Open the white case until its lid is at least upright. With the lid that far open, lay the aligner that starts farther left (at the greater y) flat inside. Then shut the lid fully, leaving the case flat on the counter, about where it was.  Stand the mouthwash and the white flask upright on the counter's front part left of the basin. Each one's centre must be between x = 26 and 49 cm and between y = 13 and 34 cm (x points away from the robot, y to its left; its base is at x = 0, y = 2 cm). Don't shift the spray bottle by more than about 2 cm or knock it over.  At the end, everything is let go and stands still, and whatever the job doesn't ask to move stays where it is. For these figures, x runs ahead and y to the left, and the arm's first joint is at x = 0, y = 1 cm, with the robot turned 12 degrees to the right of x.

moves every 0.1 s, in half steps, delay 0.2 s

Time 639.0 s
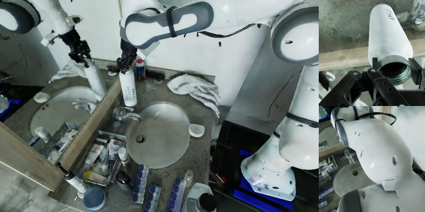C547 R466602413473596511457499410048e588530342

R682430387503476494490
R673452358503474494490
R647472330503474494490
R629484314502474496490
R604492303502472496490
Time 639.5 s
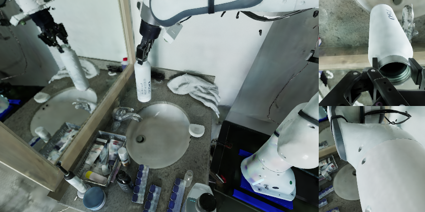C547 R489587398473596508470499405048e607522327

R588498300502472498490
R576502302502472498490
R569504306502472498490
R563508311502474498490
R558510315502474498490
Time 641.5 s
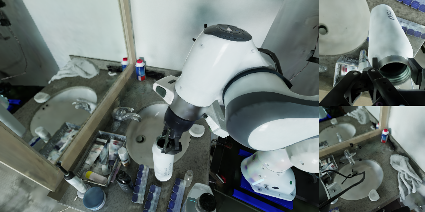C547 R506607313474597499501499400048e642526301

R510496501
R508496503
R504498502
hold
hold
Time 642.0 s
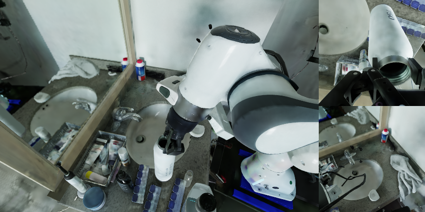C547 R508607313472596500500500400048e644527300

hold
hold
hold
hold
hold
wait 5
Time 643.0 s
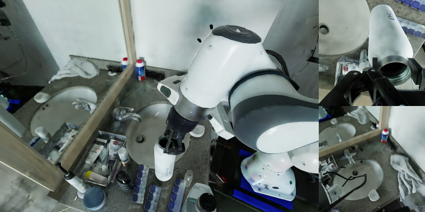C547 R508607313472596500500500400048e644527300

hold
R498496500
R498510500
R498524500
R498534500
R500542502
R504542502
R504540500
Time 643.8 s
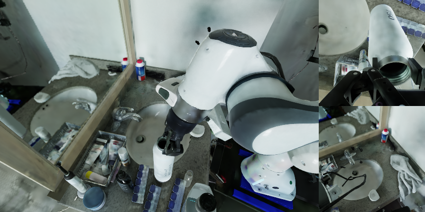C547 R507610313472596499500499400048e643527301

R506530501
R506520499
R506512499
R506508499
R506508499
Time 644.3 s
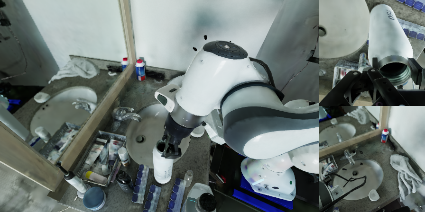C547 R506614313473596499500499400048e641526302

R508508499
R508506501
R506504501
R506502503
R506502503
R506502505
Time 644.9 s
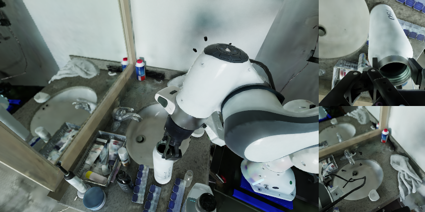C547 R507615312473596499501500400048e641526302

R504502504
R504502504
R502502502
R502502502500500498526
R502502502500500498526
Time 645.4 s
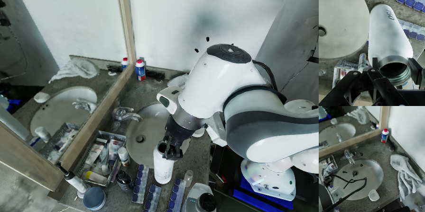C547 R507615313472596499500499400048e642526301

R502502502500500498526
R500500500500500498518
R502482500500500498510
R502464498
R506428499
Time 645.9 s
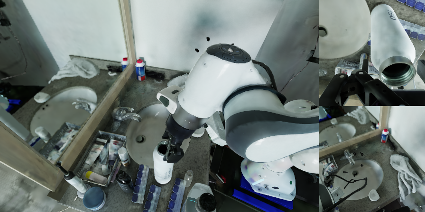C547 R507615313472596500500500400074e643527301

R508396499
R527380509500498498514
R548376519500500498514
R556398526502498496511
R556420526504498496500
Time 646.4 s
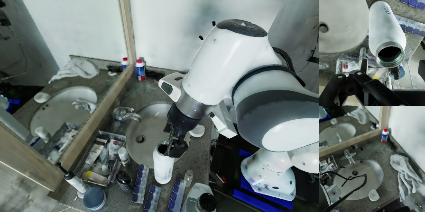C547 R509600313471596499499498400085e647529299

R540452518505496494500
R525474514503496494500
R513488511503494494500
R507494511503494494500
R505496511503494494500
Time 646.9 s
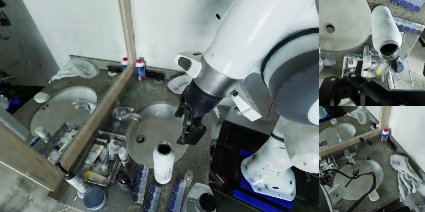C547 R515590315470595500498499400087e654533297

R505496511503496494500
R503494506501496494500
R500494500
R496496496
R494500495
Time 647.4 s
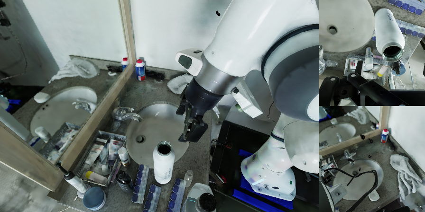C547 R517590316472596501499500400087e654532298

R496502498
hold
hold
hold
hold
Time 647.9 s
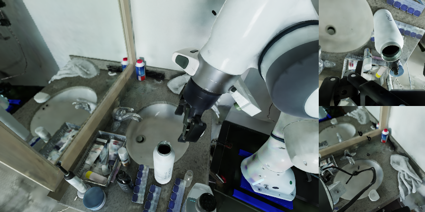C547 R516590316473596500500500400087e653531299

hold
hold
hold
hold
hold
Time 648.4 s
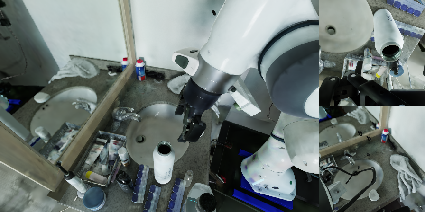C547 R516590316473596500500500400087e653531299

hold
hold
hold
hold
hold
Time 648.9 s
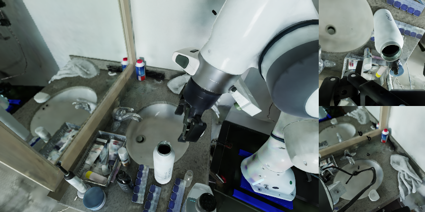C547 R516590316473596500500500400087e653531299

hold
hold
hold
hold
hold
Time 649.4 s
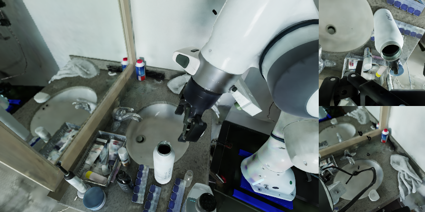C547 R516589316473596500500500400087e653532299

done
